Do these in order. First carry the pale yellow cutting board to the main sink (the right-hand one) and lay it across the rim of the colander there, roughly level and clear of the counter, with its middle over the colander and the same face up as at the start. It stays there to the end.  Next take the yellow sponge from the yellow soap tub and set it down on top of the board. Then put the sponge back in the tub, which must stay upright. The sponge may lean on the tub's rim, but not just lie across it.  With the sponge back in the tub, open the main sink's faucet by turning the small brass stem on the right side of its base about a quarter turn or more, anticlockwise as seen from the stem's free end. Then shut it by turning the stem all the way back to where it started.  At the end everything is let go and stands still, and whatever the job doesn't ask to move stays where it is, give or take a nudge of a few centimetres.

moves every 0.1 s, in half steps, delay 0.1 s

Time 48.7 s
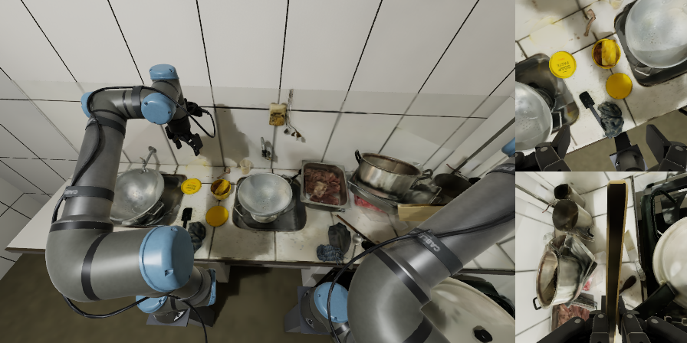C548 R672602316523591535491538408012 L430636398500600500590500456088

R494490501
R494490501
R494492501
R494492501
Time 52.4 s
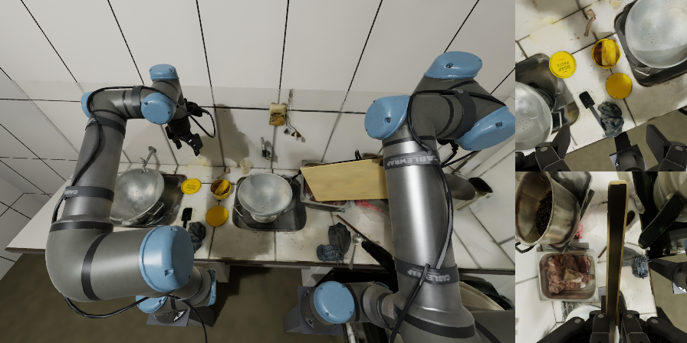C548 R601611362513598511480514403012 L430636398500600500590500456088

R380512507499502485490
R385510502503502486490
R390508497505500487490
R395506492507500487490
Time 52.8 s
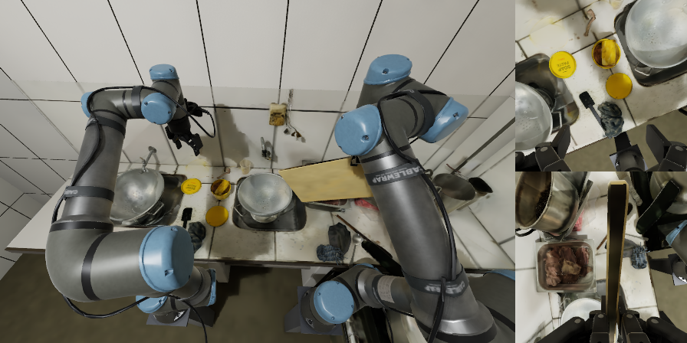C548 R581613363521597511480515403012 L430636398500600500590500456088

R401504487511498486490
R407502486513498488490
R415502484515498489490
R422502483514498493490
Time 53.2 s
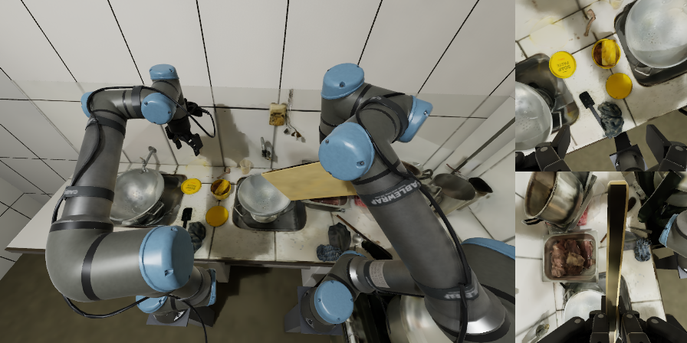C548 R562613361528595517483522404012 L430636398500600500590500456088

R428500483516498493490
R434498482515496495490
R442498484515496495490
R450498485513496497490
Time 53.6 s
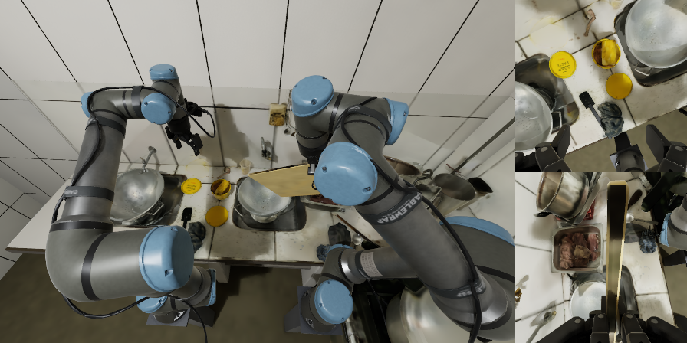C548 R546613357531591527486533407012 L430636398500600500590500456088

R460500487513498499490
R468500489510498500490
R477500493508498500490
R486500497
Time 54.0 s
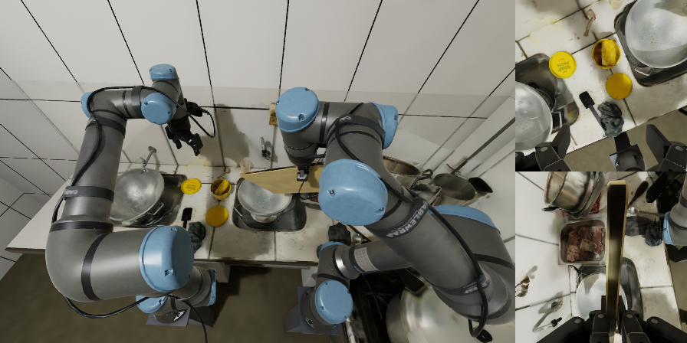C548 R539613355531589534487539409012 L430636398500600500590500456088

R496500499
hold
hold
hold
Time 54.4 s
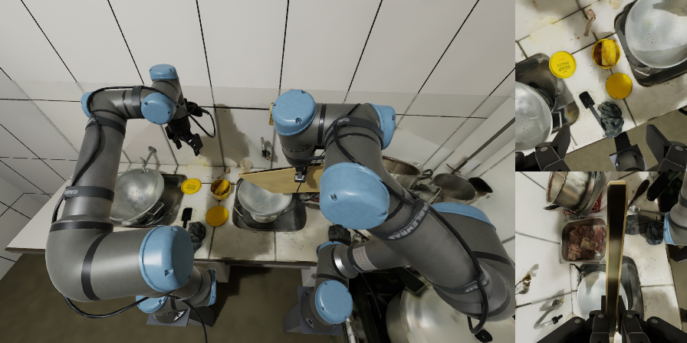C548 R538613354531588535488541409012 L430636398500600500590500456088

hold
R492510510502502498490
R467536528509508494490
R435574554519518490490
R408614575528524485490
R397650589536526485490
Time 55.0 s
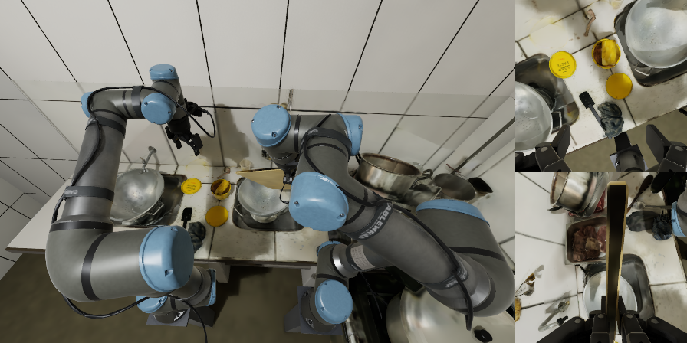C548 R530621361537584540483548414012 L430636398500600500590500456088

R401678591544526485490
R418696587550524486490
R439702575552520487490
R462696562549514490490
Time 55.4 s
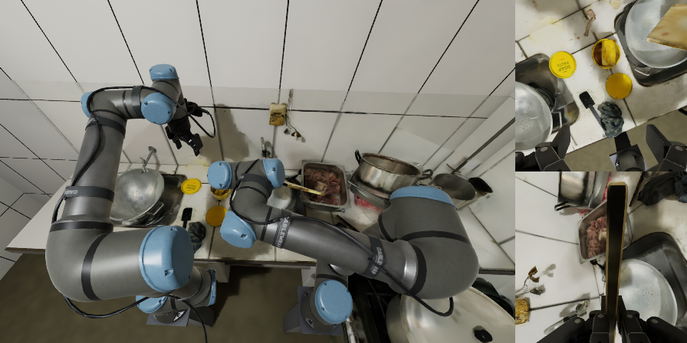C548 R514649375550569552476568431012 L430636398500600500590500456088

R484676548546508494490
R501648535540504496490
R510612522531500496490
R509568514519500498490
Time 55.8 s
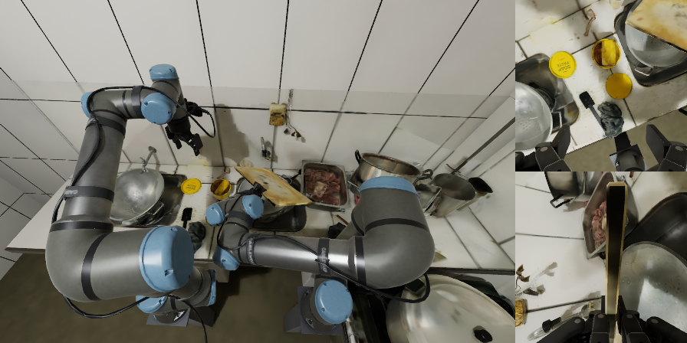C548 R510685385557547567476588458012 L430636398500600500590500456088

R505528505508498500490
R502506502
hold
hold
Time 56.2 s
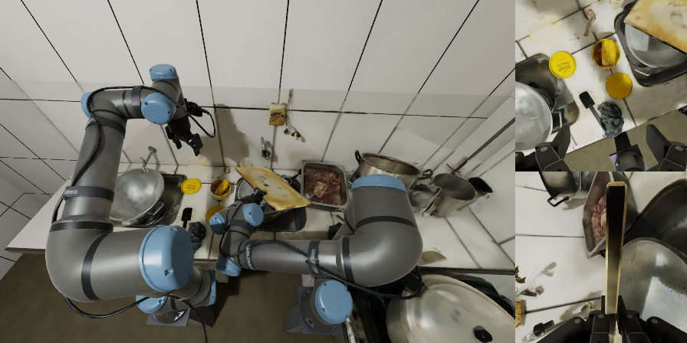C548 R511691386557543570477590463012 L430636398500600500590500456088

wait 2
R492508498501510506490
R482514496499520514490
R480518496499522516490
R488522497497514514490
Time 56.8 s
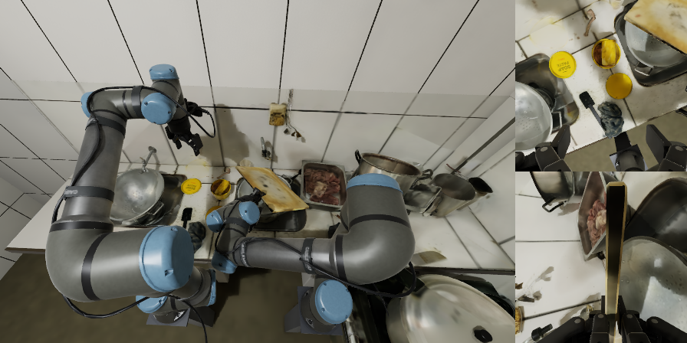C548 R509692386559546566469589465012 L430636398500600500590500456088

R494528499499508514490
R496534499501506515490
R500536498501506515490
R500528498500504510490
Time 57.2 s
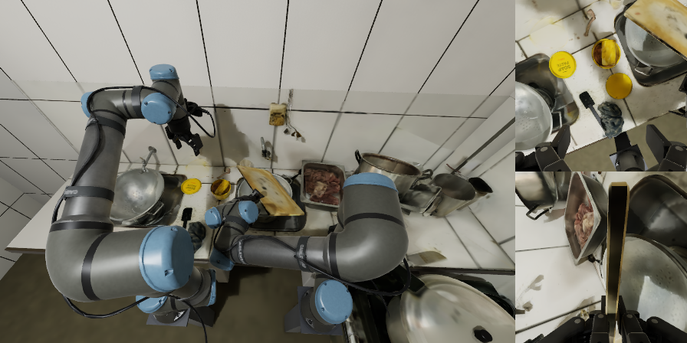C548 R507696386558551563460586467012 L430636398500600500590500456088

R497526495498504510490
R491526492498504508490
R488532489498504510490
R488534489496504509490
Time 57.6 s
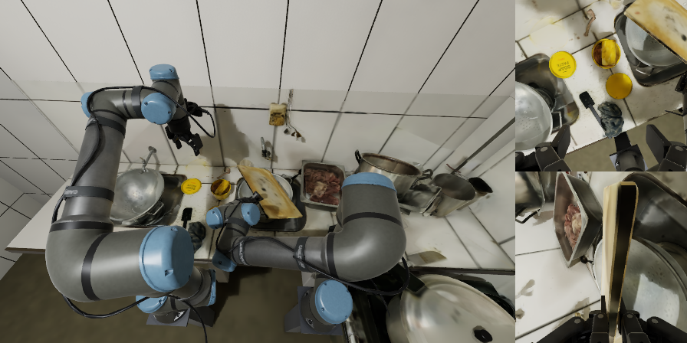C548 R506701385556555562454583468012 L430636398500600500590500456088

R488534489496504509490
R488534489496504509486
R493524492498504508485
R493526492497502505483
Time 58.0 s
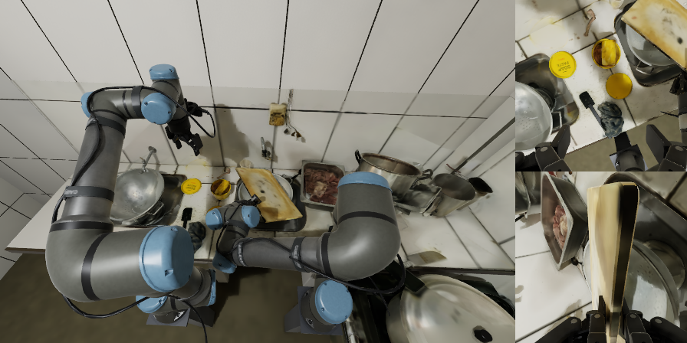C548 R504706384554559560448579468017 L430636398500600500590500456088

R495530493497502505482
R494538491497502505482
R494536491498502508480
R494536491498502508479
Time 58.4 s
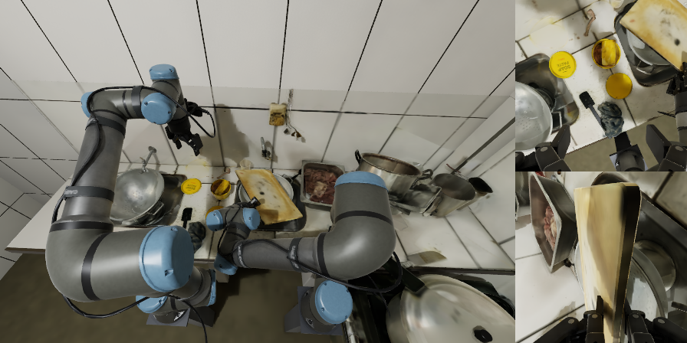C548 R503711383552562559445577468022 L430636398500600500590500456088

R494536491496502507478
R492536490496502507477
R493528492497502505476
R497528493499502504475
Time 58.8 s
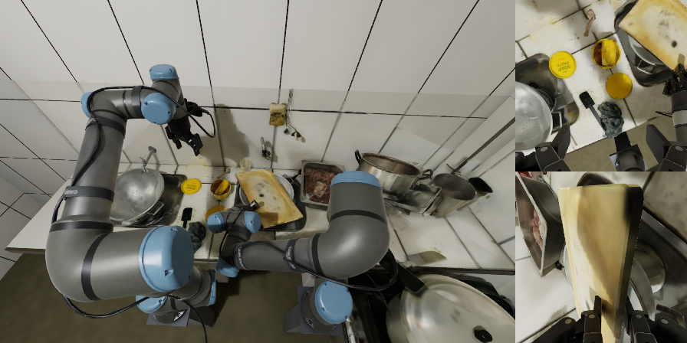C548 R501717382549565558441574467027 L430636398500600500590500456088

R499530496498502502473
R501532494498500502473
R499528496498500502472
R501526496
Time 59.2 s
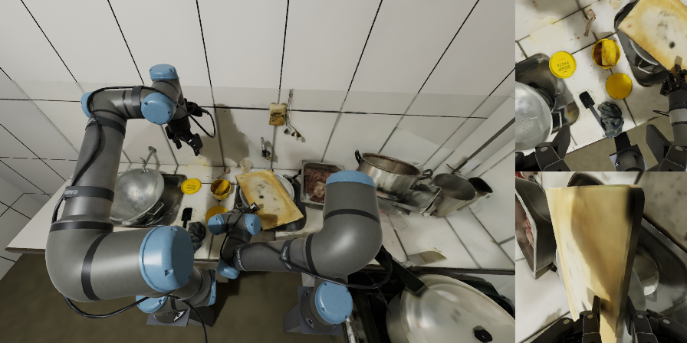C548 R501721381549566557440573467029 L430636398500600500590500456088

R499526496
R501524494
R501520496498502502490
R499518496
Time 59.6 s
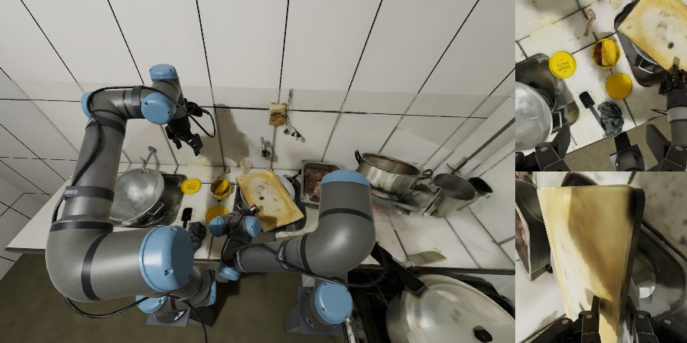C548 R501726381548566557439573467031 L430636398500600500590500456088

R501518496
R499516496
R501516496500500502490
R501514496
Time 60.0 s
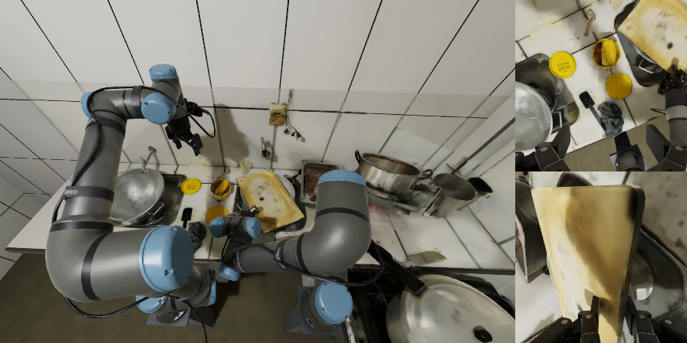C548 R501728381548567557439572467032 L430636398500600500590500456088

R503514497
R500512498
R501512496
R503510497
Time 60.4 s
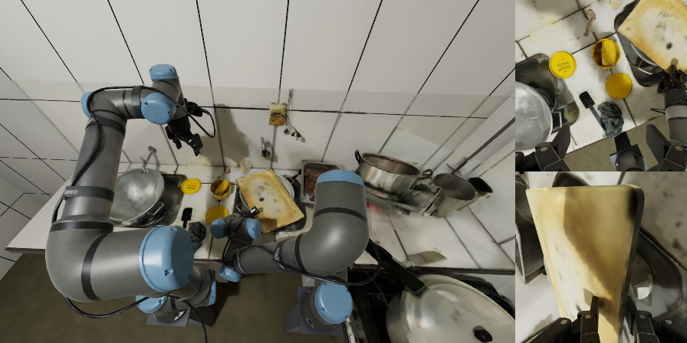C548 R501729381548567557438572467033 L430636398500600500590500456088

R503510497
R502510498
R502510498
R502510498
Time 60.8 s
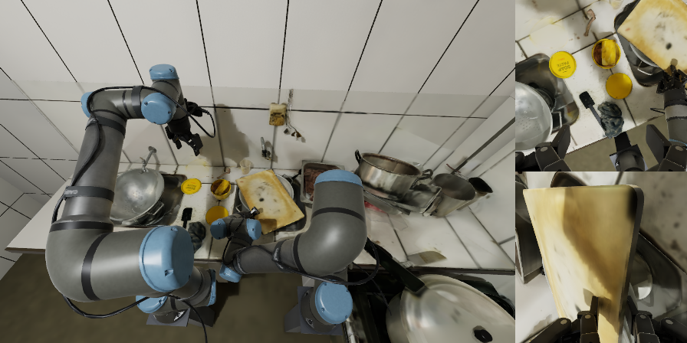C548 R501730381547567557438572467033 L430636398500600500590500456088

R505510497
R505512497
R505512497
R503512497
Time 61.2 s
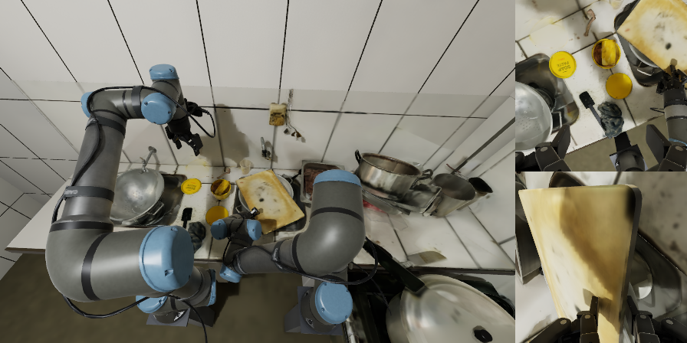C548 R501731381547567557438572467034 L430636398500600500590500456088

R505512497
R505510495
R505510495
R500500500500500500490
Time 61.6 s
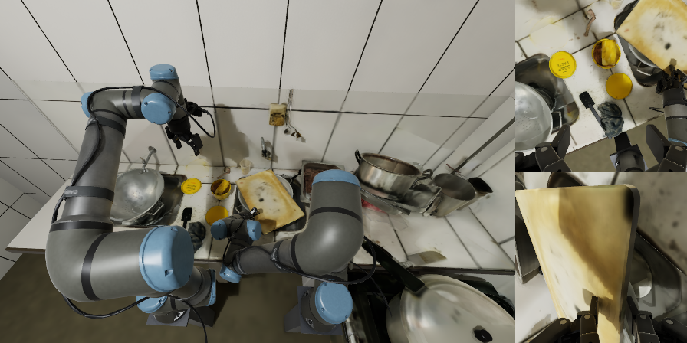C548 R500732381547567558438572467034 L430636398500600500590500456088

hold
R500490498
R499482496
R499484496
R497494497500500500469
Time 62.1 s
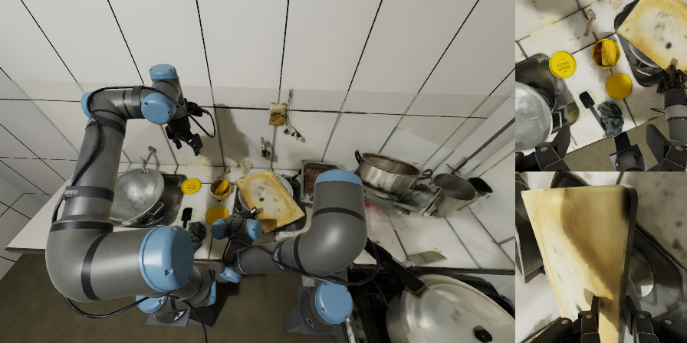C548 R501730381547567558439572467031 L430636398500600500590500456088

R498502498500500500470
R498502498500500500470
hold
hold
R500502500498500502537
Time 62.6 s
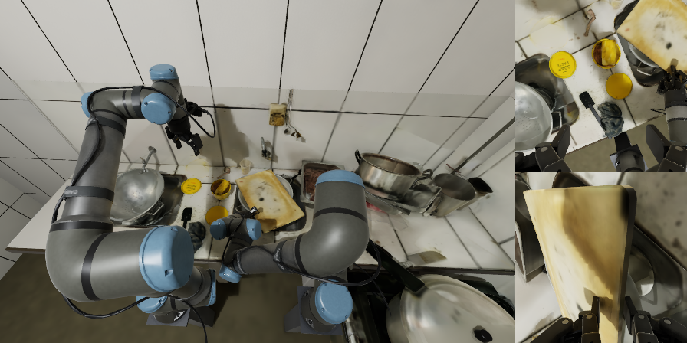C548 R500729381547566558439572468031 L430636398500600500590500456088

R500502500500500502537
R500502500500500500537
R502500500500500498532
R500500500498500500519
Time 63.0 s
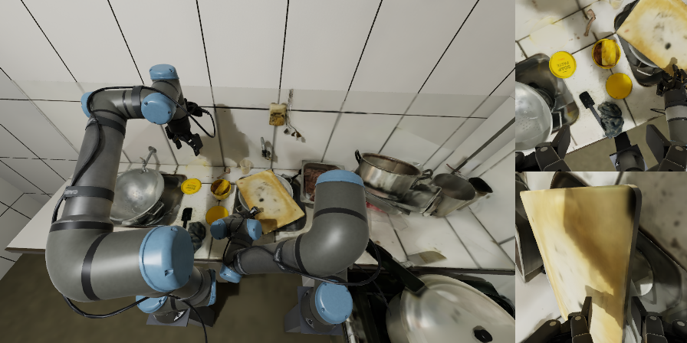C548 R500729381547567558438571467049 L430636398500600500590500456088

R500500500500500500506
hold
hold
hold
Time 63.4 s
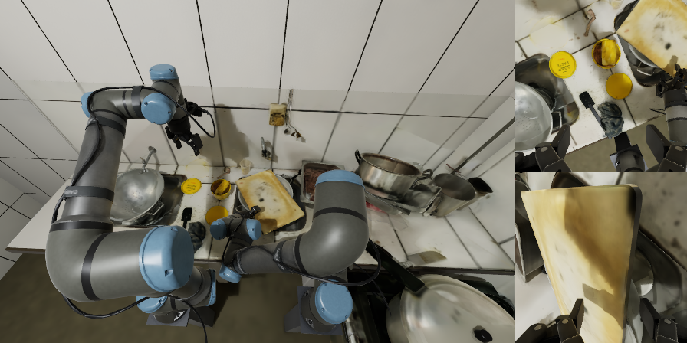C548 R500729381547567558438572468068 L430636398500600500590500456088

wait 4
R490486490
R482470478
R470452467
R467446462
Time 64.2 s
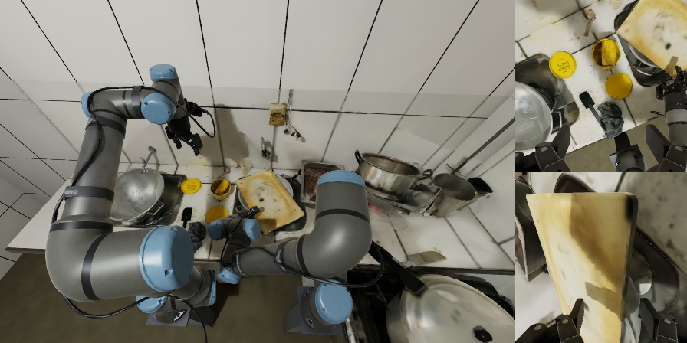C548 R499727379548566558439572467068 L430636398500600500590500456088

R470424469508488493495
R476404477513476486495
R497416483518466481487
R516446481518466481491
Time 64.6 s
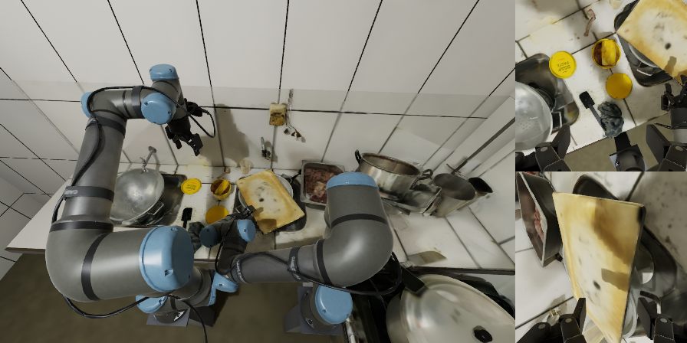C548 R494712373545561565446577466063 L430636398500600500590500456088

R529466480519466479484
R527466479519466479491
R527466481519466479483
R527466481520464482492
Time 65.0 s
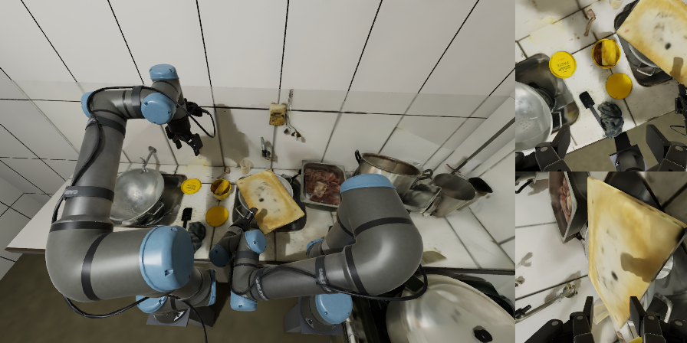C548 R498706369538548579463586465046 L430636398500600500590500456088

R527466479520466482484
R527466479519466479492
R525466479519466479483
R527466479519464479491
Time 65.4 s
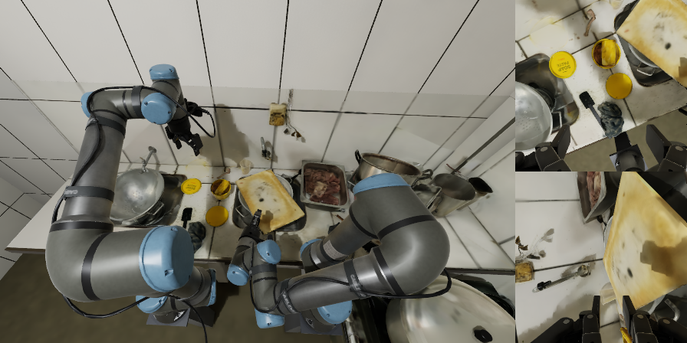C548 R504699365522532592484595471029 L430636398500600500590500456088

R515478485512478490491
R505492495505492497500
hold
hold
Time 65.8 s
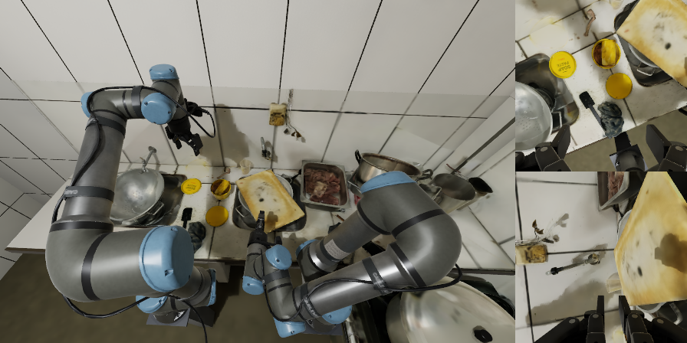C548 R507696363513524596494597477020 L430636398500600500590500456088

hold
hold
L502510509
L506540530
L514582558500502502500
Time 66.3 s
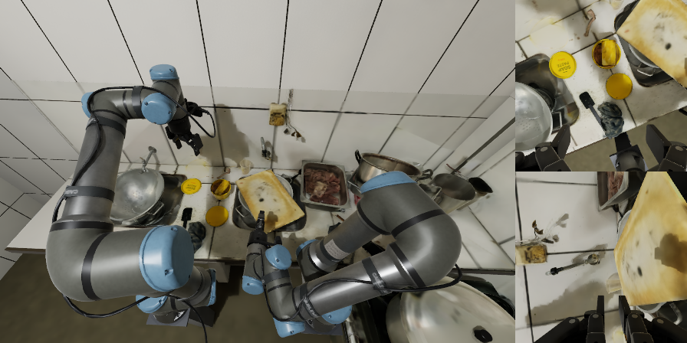C548 R507696363513524596494597476020 L431637399500600500590500456088

L522626580
L532662591
L538690590498502500500
L547706577
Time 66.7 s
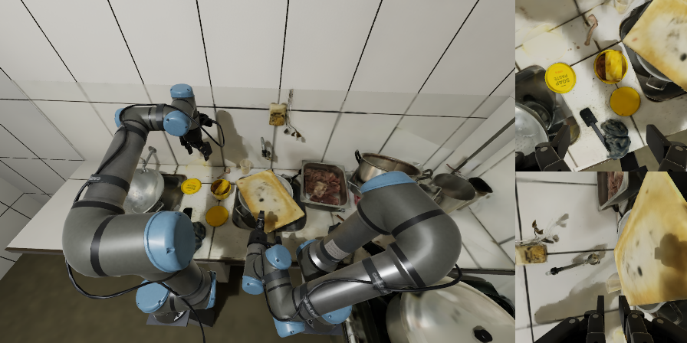C548 R507696363513524596494597476020 L435660413499600500589500455088

L551712558500504500500
L556706536
L552690517
L544660503
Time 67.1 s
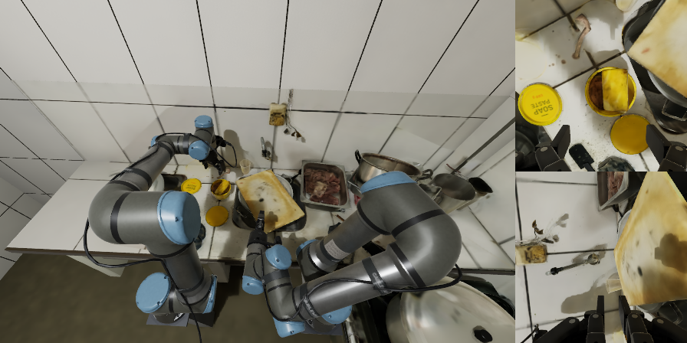C548 R507696363513524596494597476020 L443694423499600500588500453088

L534624495498502500500
L522576494
L509534496
L502508498
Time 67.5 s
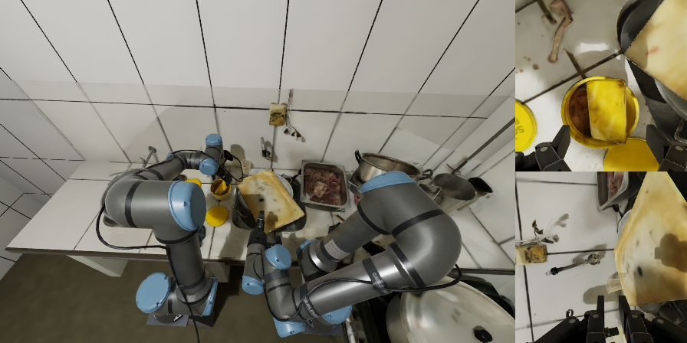C548 R507696363513524596494597476020 L450719423500600499588500453088

hold
hold
hold
L502512502500494500479
L501522504500490500479
